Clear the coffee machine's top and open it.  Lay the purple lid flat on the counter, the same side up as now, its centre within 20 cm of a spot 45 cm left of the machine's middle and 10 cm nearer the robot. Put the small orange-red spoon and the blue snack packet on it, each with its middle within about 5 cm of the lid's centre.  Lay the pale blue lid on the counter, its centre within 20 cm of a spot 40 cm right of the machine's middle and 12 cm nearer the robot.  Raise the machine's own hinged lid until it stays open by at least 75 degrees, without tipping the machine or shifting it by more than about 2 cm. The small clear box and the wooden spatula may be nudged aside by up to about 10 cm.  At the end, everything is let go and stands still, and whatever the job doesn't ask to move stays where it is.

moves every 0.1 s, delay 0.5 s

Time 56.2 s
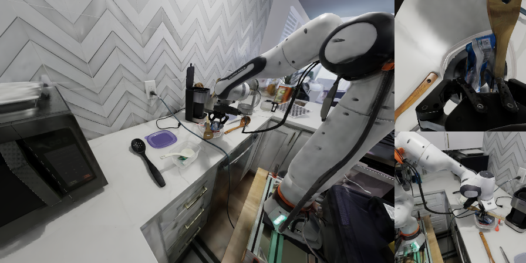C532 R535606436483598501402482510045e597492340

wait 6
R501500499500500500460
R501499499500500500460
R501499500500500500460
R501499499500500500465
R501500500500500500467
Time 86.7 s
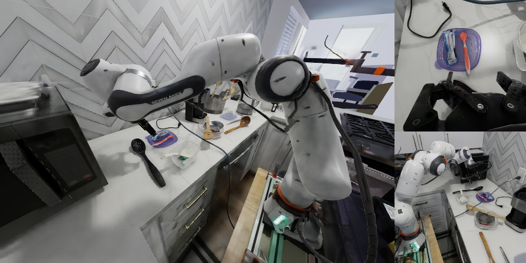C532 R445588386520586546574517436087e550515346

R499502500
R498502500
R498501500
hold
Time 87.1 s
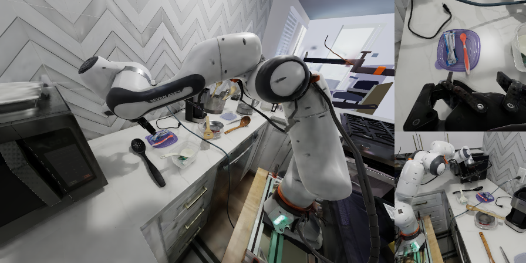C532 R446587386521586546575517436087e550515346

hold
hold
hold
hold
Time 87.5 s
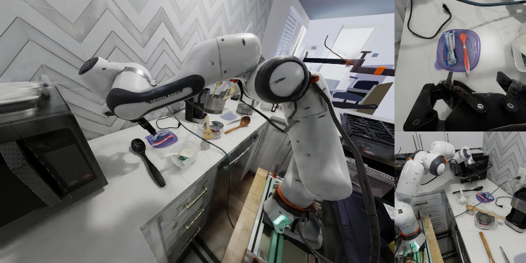C532 R446587386521586546575517436087e550515346

hold
hold
hold
hold
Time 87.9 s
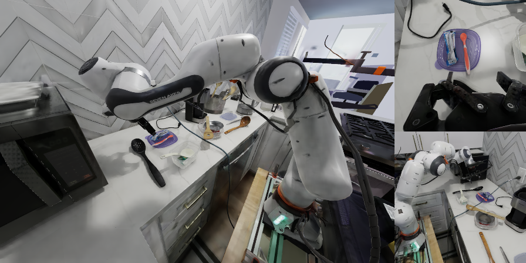C532 R445588386521586546575517435087e550515346

hold
hold
hold
hold
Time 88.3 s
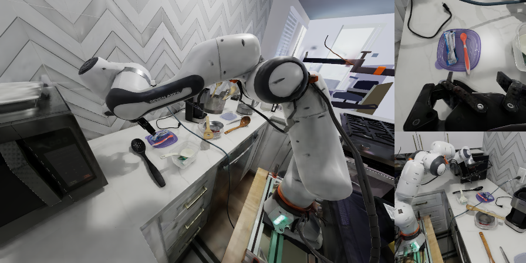C532 R445587386521586546575517435087e550515346

hold
hold
hold
hold
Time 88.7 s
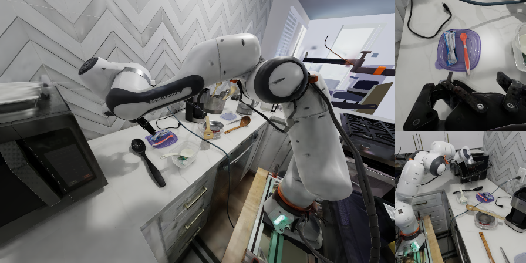C532 R445587386521586546575517435087e550515346

done
